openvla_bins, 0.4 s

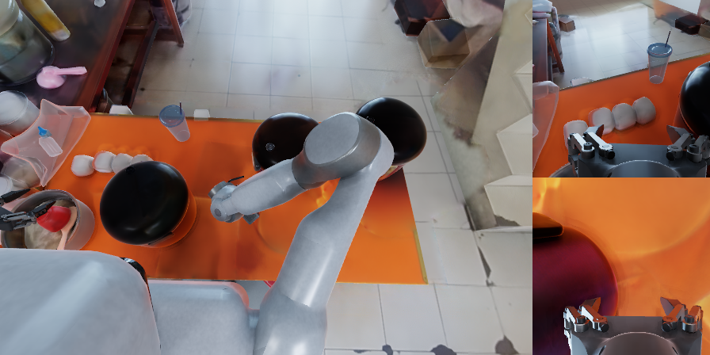R -34 51 926, 22 -7 97, -71 68 21, 86. L -644 54 678, 29 -47 83, 92 38 -11, 89. Camera 931, 2 -38 -92

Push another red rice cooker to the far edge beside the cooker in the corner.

130 118 130 130 130 135 255 128 128 128 128 128 128 255
